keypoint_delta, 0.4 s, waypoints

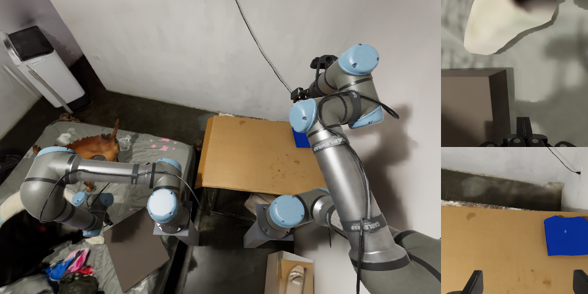R 342 552 561, 4 88 47, 100 -1 -5, 88. L -698 1332 245, 15 96 -25, -50 29 82, 1. Camera 1874, 1 85 53, 100 -1 0

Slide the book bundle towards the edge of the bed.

L502508495505499498501502506
